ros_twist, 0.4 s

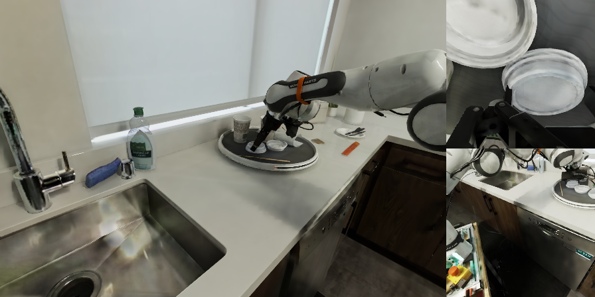R 874 91 40, 34 25 -91, -69 72 -6, 78. Camera 136 566 420, 83 -36 -42, -38 -92 5

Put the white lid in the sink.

twist: {linear: {x: -0.028, y: 0.043, z: 0.081}, angular: {x: 0.00, y: 0.00, z: 0.00}}
gripper: {position: 0.037}
